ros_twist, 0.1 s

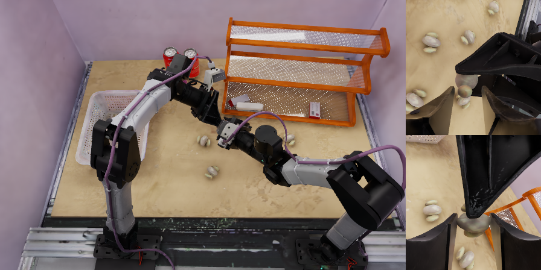R 349 16 161, 64 76 -12, 67 -48 56, 42. L 357 31 179, -4 -84 -55, -76 -33 56, 37. Camera -158 29 963, 51 5 -86, 3 -100 -4

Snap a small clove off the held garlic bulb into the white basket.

right_twist: {linear: {x: 0.000, y: 0.000, z: 0.000}, angular: {x: 0.00, y: 0.00, z: 0.00}}
right_gripper: {position: 0.000}
left_twist: {linear: {x: 0.000, y: 0.000, z: 0.000}, angular: {x: 0.00, y: 0.00, z: 0.00}}
left_gripper: {position: 0.036}
